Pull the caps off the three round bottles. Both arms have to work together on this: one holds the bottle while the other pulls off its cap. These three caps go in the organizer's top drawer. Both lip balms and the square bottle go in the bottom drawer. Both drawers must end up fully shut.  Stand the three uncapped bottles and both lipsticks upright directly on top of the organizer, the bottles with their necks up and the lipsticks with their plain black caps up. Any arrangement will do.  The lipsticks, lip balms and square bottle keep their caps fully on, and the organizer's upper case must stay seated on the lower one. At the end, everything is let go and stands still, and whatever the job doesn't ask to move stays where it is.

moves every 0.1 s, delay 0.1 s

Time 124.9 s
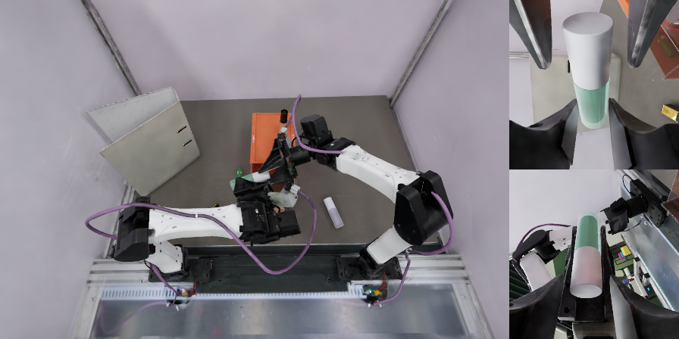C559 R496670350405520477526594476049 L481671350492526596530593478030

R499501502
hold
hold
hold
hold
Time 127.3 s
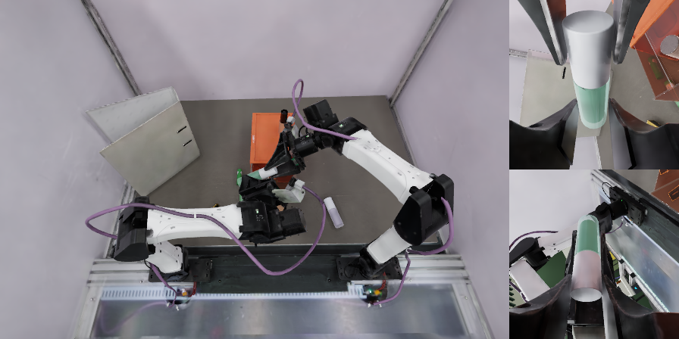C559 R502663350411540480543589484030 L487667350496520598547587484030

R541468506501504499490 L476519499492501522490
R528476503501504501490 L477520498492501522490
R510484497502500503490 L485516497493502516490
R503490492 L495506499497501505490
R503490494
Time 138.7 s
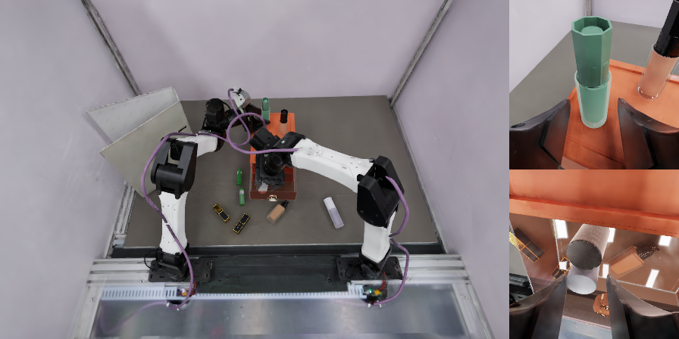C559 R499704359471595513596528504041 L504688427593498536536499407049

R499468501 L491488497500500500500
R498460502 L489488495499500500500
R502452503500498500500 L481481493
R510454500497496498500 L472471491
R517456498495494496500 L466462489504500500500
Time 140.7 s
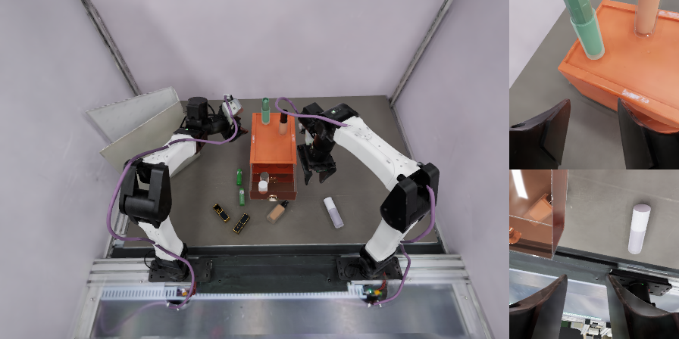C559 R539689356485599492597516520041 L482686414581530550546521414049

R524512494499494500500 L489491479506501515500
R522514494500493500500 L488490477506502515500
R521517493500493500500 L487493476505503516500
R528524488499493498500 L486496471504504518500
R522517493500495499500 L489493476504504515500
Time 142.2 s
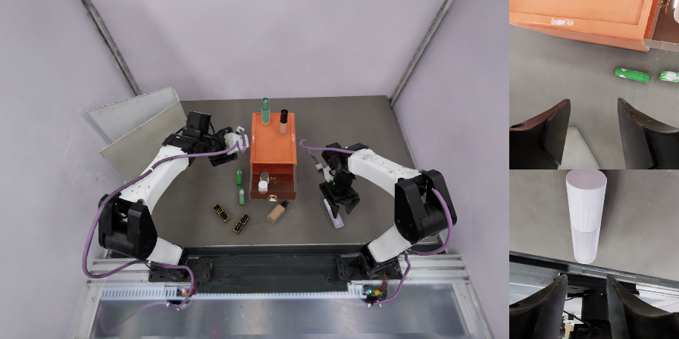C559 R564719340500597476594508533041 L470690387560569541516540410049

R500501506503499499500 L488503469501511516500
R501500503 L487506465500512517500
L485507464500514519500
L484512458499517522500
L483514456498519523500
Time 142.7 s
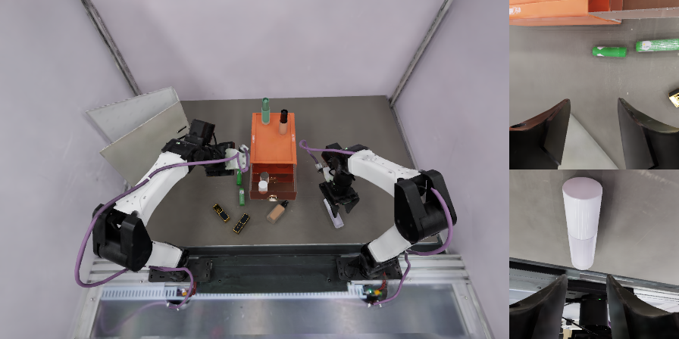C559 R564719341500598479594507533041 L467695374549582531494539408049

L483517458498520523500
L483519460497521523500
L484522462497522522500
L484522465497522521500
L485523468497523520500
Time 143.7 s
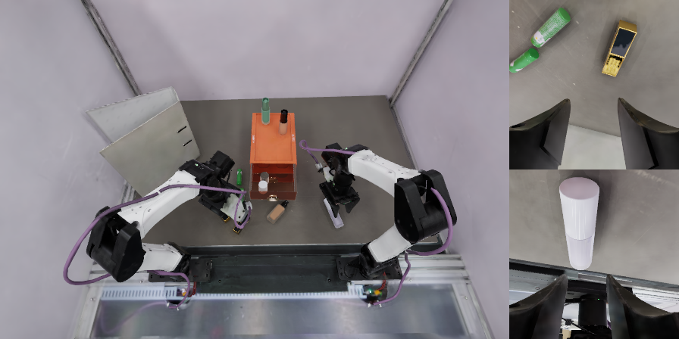C559 R564719341501598479594506533041 L461713351517598507441516421049

L494515489496512510500
L495511492497511508500
L496508494498510507500
L497508494497510507500
L497509494497510507500
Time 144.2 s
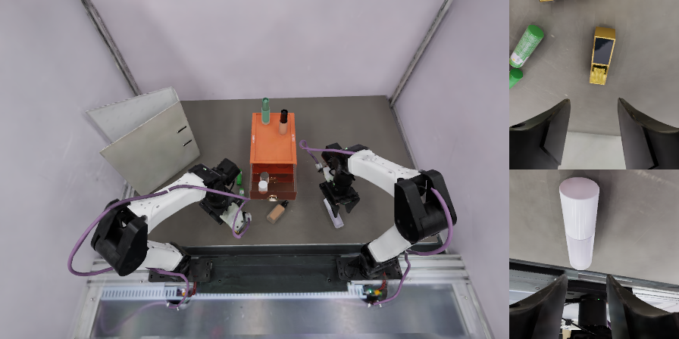C559 R564719341501598479594506533041 L460718348508600502431507428049

L497508495497509506500
L497508494498509506500
L498506495498509505500
L498504496498507504500
L498501498499505503500
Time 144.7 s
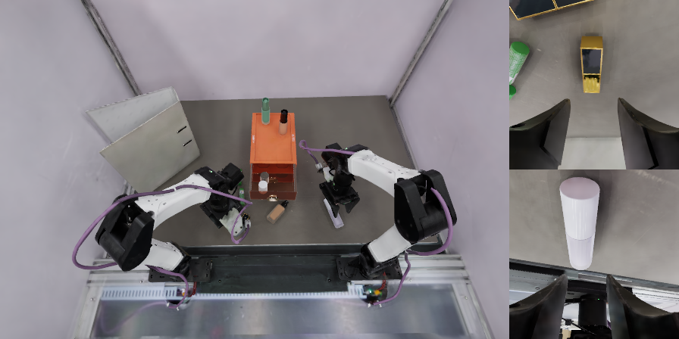C559 R564719341501598479594506533041 L459722346503600499426501433049

L499500499499504502500
L499499499499503501500
L499499498499503501500
L499499498499503501500
L499499498
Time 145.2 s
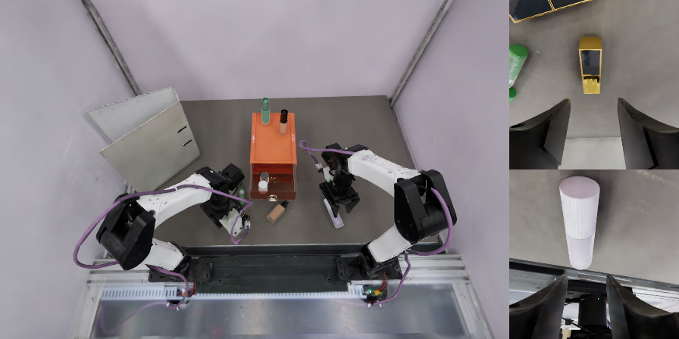C559 R564719341501598479594506533041 L459722346502600499425501434049

L499499498
L500509501
L501516503500500501500
L501518503
L502518504
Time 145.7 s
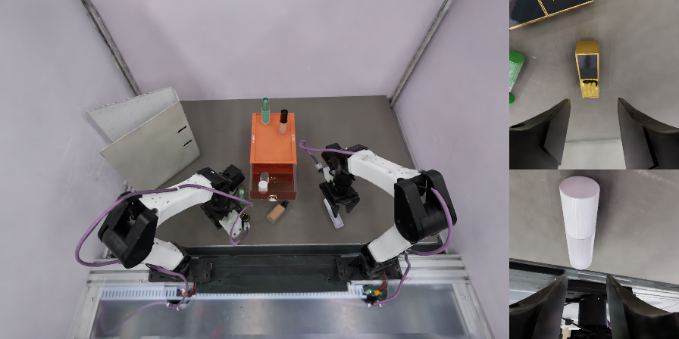C559 R564719341501598479594506533041 L459724345501600497424498436049

L503514505
L503514505502499498500
L502513504
L502511504
L502510504
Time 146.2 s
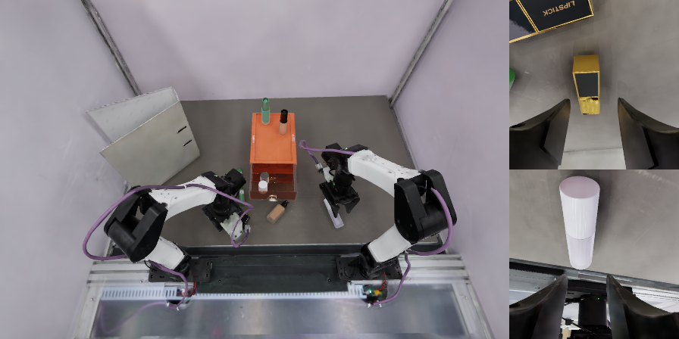C559 R564719341501598479594506533041 L459730346500600497423498436049

L502509503
L502510503
L502508502
L502506502
L501503502
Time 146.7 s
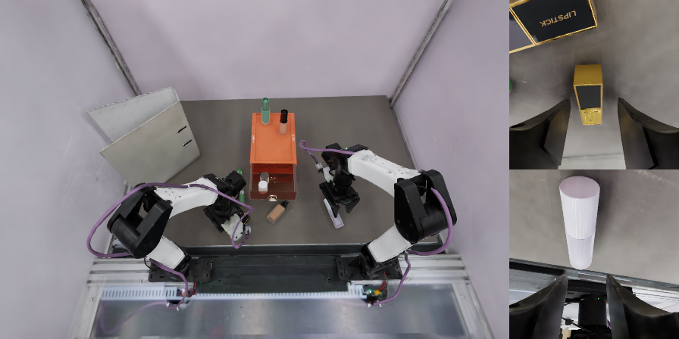C559 R564719341501598479594506533041 L459733346501600497423499436049

L501501502
hold
hold
hold
hold
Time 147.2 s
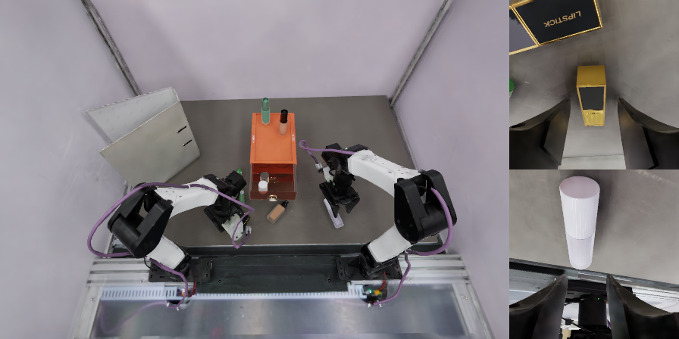C559 R564719341501598479594506533041 L460734346501600498423500436049

hold
hold
R496509499500503500515 L499501500500499500460
R492518499500507500515 L500501500500499500460
R493527497500507500511 L500500499500499500462
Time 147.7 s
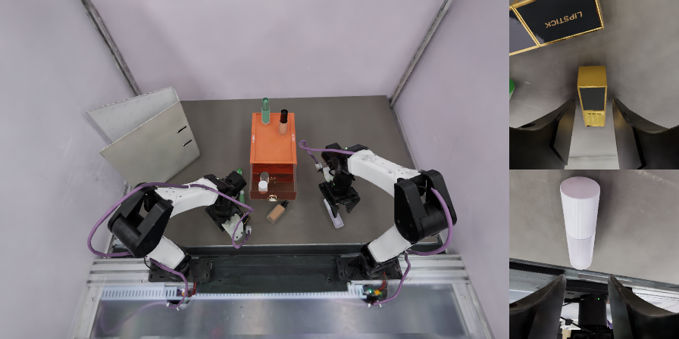C559 R563719342501598480594506533055 L460734346501600498423500436022

R496536495499506500500 L500500500500499500479
R500537491497504499500 L500500500500499500479
R500532493498503500500 L499500500500499500479
R499523496 L500491500
R500516496 L500482500
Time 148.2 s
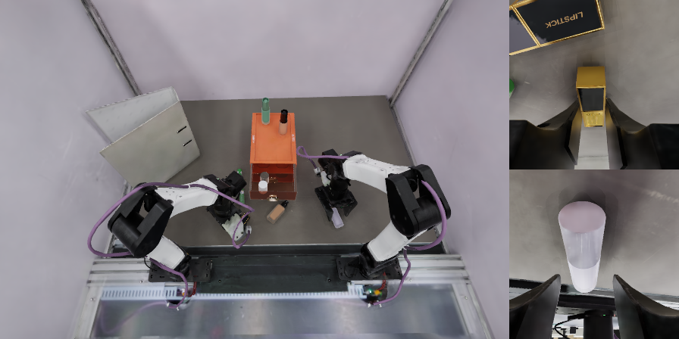C559 R563728341500598480595506530055 L460734347501600498424500435022

R500512495498503500500 L501468501500498498490
R501511493497502499500 L502453503501497494490
R502510491497502499500 L504457504502497493490
R502510491497502499500 L504460503501493488490
R502508492497502499500 L503466501499489484490
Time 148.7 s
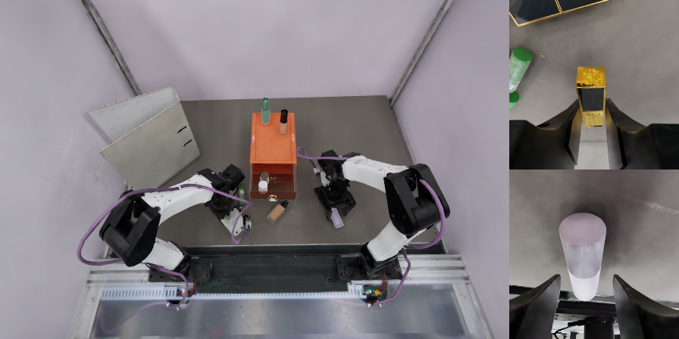C559 R563729341500598481595506530055 L460723348506600501426505433022

R500505495 L506464504499485480490
R499502498 L512458510501484476490
R500501499 L519455515501484474490
L521455517501485473490
L524456520500484472490
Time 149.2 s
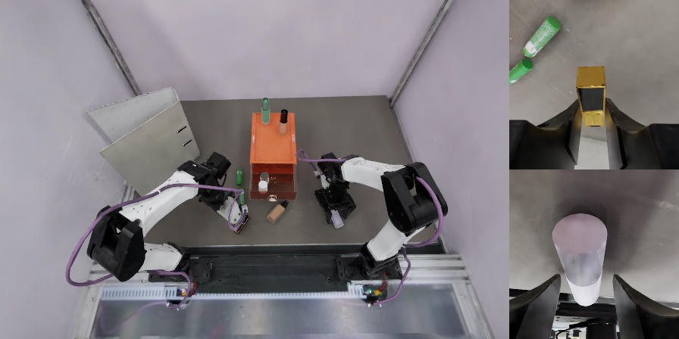C559 R563731340500598479596506528055 L461712352527596504444519420022

L526455521501484472490
L528453524502484471490
L531451528503484471490
L531452532504485471490
L531454532505486473490
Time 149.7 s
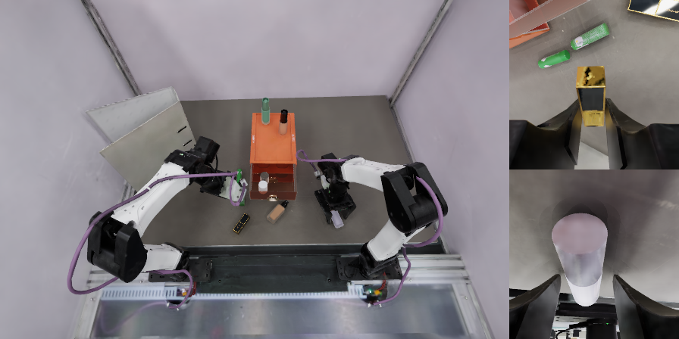C559 R563731340500598479596506528055 L467701360550586512469530410022

L528460530505488476490
L523469522504492482490
L520472522504494484490
L518473521504495486490
L518472522505495486490
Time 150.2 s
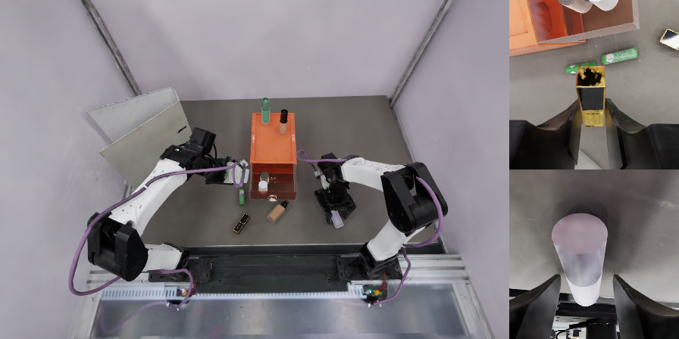C559 R563731340500598479596506528055 L472695366560578519486533407022

L517472521506496487490
L515473520506496487490
L515473519506497488490
L514473519506497489490
L514473519506498489490
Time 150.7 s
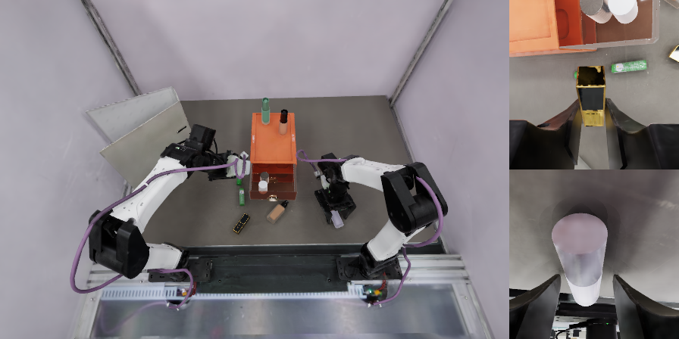C559 R563731340500598479596506528055 L475693369564573522494534406022

L513474517507498490490
L512476515507499491490
L510477513507500492490
L509478511506501493490
L509479510506502493490
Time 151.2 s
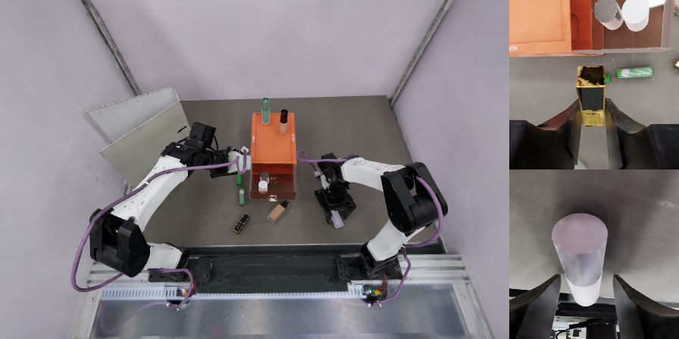C559 R563731340500598479596506528055 L476691371566571525498534406022

L508479510506502493490
L507481510506501494490
L505487507505501496490
L503493503503501498490
L501496500
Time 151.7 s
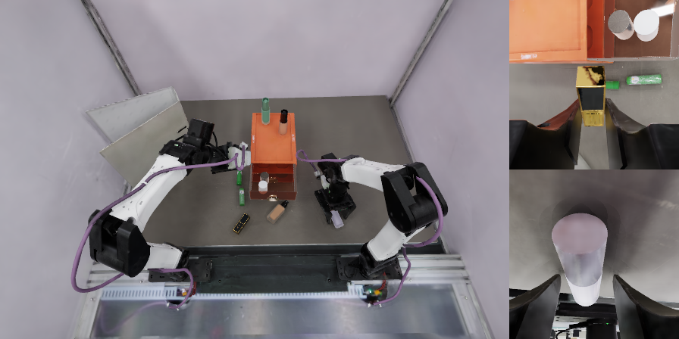C559 R563731340500598479596506528055 L478687374570566527499539408022

L500498500
hold
hold
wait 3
L506492510500495494490
L514484522500490488490
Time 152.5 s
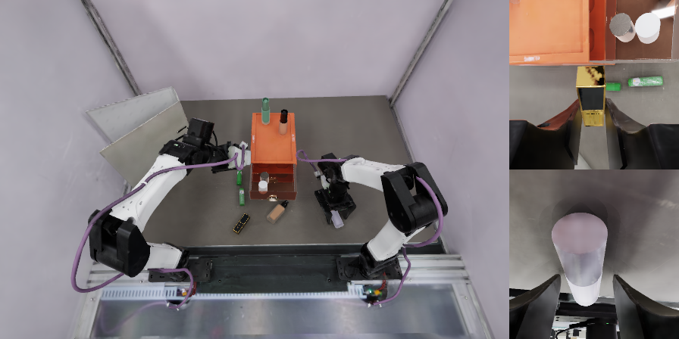C559 R563731340500598479596506528055 L478686374570566527499539408022

L515484522500490488490
L520482529500487484490
L523485533499486482490
L520491528498488485490
L523490531499487484490
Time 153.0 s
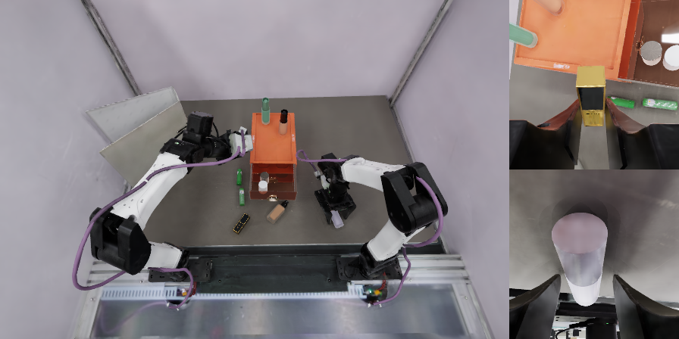C559 R563731340500598479596506528055 L483679384575552540520539410022

L524488534499485482490
L528487539500482479490
L528489544500480478490
L526492545500478477490
L524495545500477477490
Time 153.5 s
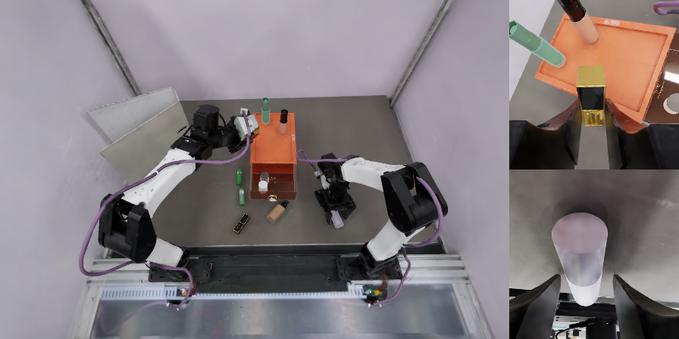C559 R563731340500598479596506528055 L492673395578535552542532415022

L522499543500476477490
L519503540500475477490
L516508537500475477490
L512510534501475476490
L508513531502474476490
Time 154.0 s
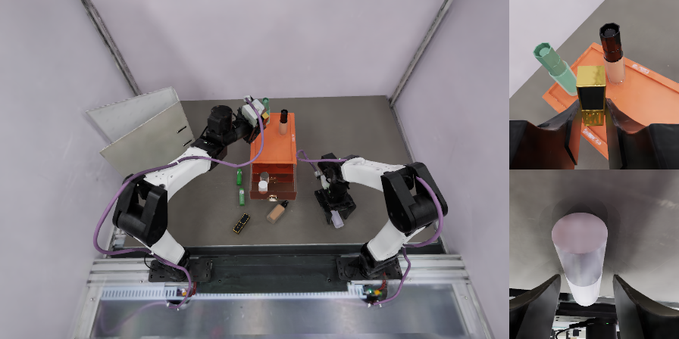C559 R563731340500598479596506528055 L500674408571517569567517427022

L505516527502474475490
L501520520502478479490
L497520514503482483490
L494516510503486488490
L494508506503489492490
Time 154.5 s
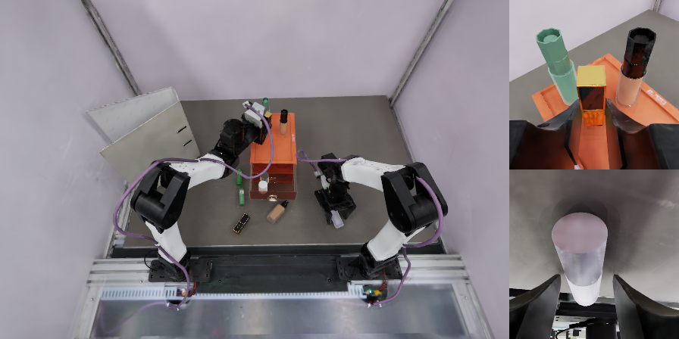C559 R563731340500598479596506528055 L502683414558505581581503442022

L495503504503492494490
L496503501502494496490
L496507500501495498490
L496516500499495499490
L496521499499495500490
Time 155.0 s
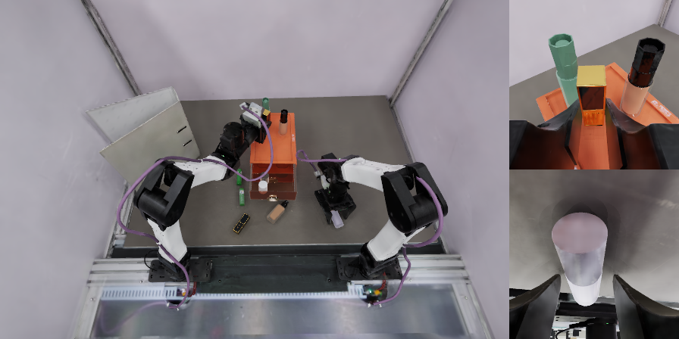C559 R563731340500598479596506528055 L502680415555499583583501445022

L497524500498496500490
L498521500499497500490
L498517500
L498515500
L497516500
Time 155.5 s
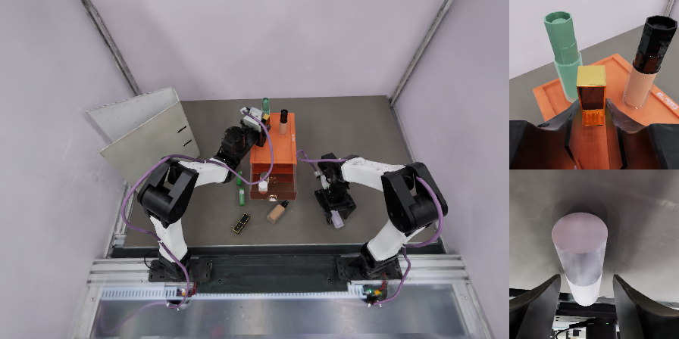C559 R563731340500598479596506528055 L501686415554500584584501446022

L498515500
L497513499
L497509499
L497507499
L497507500
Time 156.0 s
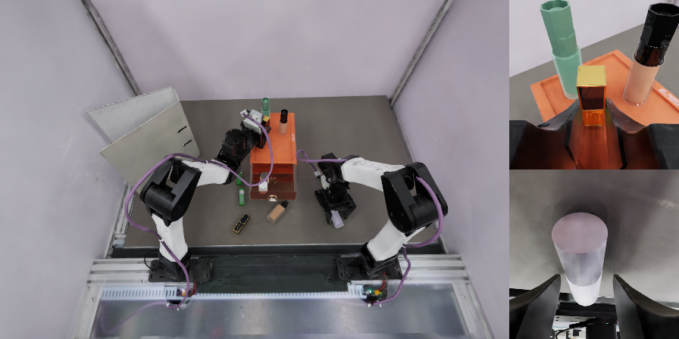C559 R563731340500598479596506528055 L501687415554499584584501446022

L497508500
L498508500
L499507499
L500503499
L500502499
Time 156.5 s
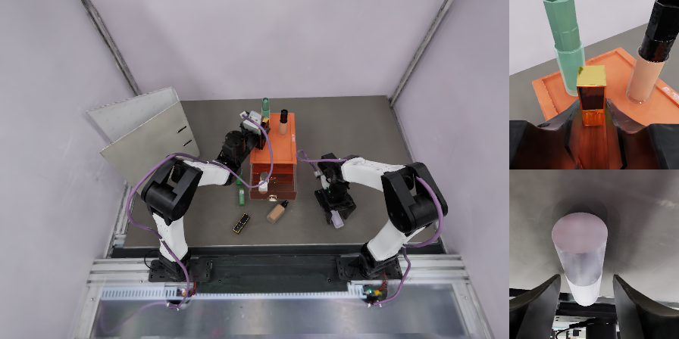C559 R563731340500598479596506528055 L500689415552499585585501448022

L500502500
L500502500
L500502500
L500502500
L500502500
hold
hold
L500502500
L500502500
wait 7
R500500500500500500460 L500496500501500499531
R499500500500500500460 L501490501502500498531
R499500500500500500460 L500490501502500498529
